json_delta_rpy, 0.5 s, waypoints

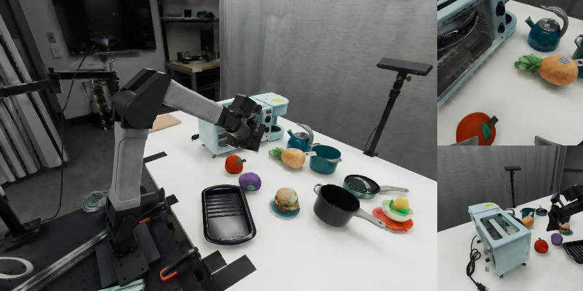R 487 97 136, 70 35 -62, 45 -89 0, 74. Camera 15 -458 564, 46 74 -49, 84 -54 -3

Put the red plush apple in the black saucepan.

{"arm": {"position": {"x": -35.1, "y": 29.6, "z": -19.4}, "rotation": {"roll": -5.0, "pitch": 11.8, "yaw": 30.2}}}
